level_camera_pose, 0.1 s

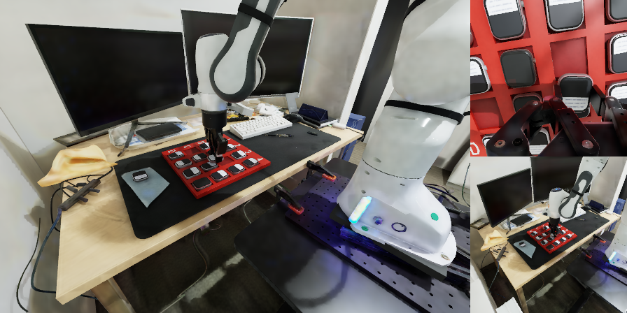R -63 322 537, -1 100 1, 46 1 -89, 40. Camera 368, 0 52 86, 100 -1 0
R484581384499600501546501411040

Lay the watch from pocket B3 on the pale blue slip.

R475577377500600500525500403028
